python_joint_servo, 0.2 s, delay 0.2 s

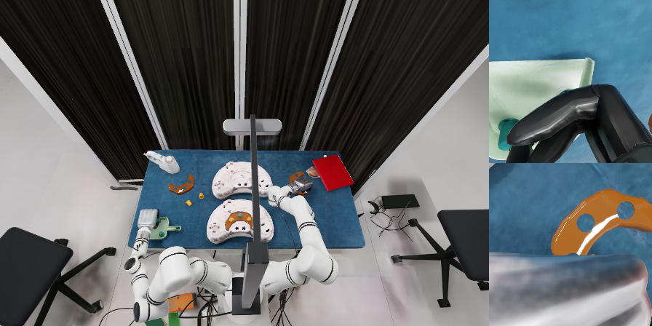R joints 73 -115 23 -31 32 67 -68, 511 -305 12, 16 10 -98, 74 -67 5, 39, tips -16 92 121, -29 124 143, -35 81 101, -52 80 94, -58 82 63. L joints 26 -118 -92 -72 41 -29 121, 317 451 21, 26 -25 -93, 97 3 26, 17, tips 8 94 118, 24 110 143, 29 81 93, 42 77 76, 60 72 74. Camera -174 23 1278, 56 -1 -83, 1 -100 2
right.servo_j([1.276, -2.005, 0.400, -0.538, 0.558, 1.172, -1.181])
right.gripper.move(0.039)
right.move_thumb(-0.016, 0.092, 0.121)
right.move_index(-0.029, 0.124, 0.143)
right.move_middle(-0.035, 0.081, 0.101)
right.move_ring(-0.052, 0.080, 0.094)
right.move_little(-0.058, 0.082, 0.063)
left.servo_j([0.457, -2.055, -1.602, -1.262, 0.715, -0.510, 2.105])
left.gripper.move(0.017)
left.move_thumb(0.008, 0.094, 0.118)
left.move_index(0.024, 0.110, 0.143)
left.move_middle(0.029, 0.081, 0.093)
left.move_ring(0.042, 0.077, 0.076)
left.move_little(0.060, 0.072, 0.074)

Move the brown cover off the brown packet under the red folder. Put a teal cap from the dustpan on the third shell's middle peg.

right.servo_j([1.273, -1.900, 0.415, -0.728, 0.570, 1.277, -1.164])
right.gripper.move(0.015)
left.servo_j([0.486, -1.972, -1.523, -1.370, 0.660, -0.436, 2.056])
left.gripper.move(0.003)
